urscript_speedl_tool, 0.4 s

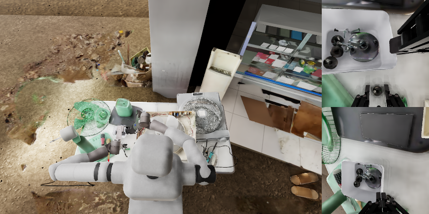R -254 1274 527, -61 79 -4, 79 59 -17, 1. L -287 1333 450, 3 93 37, 100 0 -8, 26. Camera 1347, 1 86 51, 100 -1 0

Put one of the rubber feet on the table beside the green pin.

speedl(in_tool([0.000, 0.000, 0.000, 0.00, 0.00, 0.00]), a=5) # right
rq_move(255) # right
speedl(in_tool([0.002, -0.004, -0.001, 0.02, 0.00, 0.00]), a=5) # left
rq_move(161) # left
